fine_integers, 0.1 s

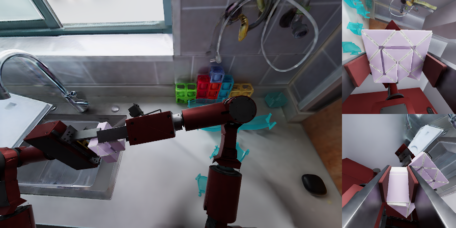R 478 -17 267, -20 98 -7, 51 4 -86, 24. L 479 11 222, 9 -97 23, 19 25 95, 66. Camera 360 -178 542, 53 8 -84, 6 -100 -6
47827,-1735,26660,-15399,-5929,-2565,2368,47852,1146,22167,13199,2101,-1021,6606

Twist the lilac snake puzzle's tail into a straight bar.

48111,-2026,26423,-16064,-5479,-3103,0,48259,1160,21685,14048,2437,-1030,5476
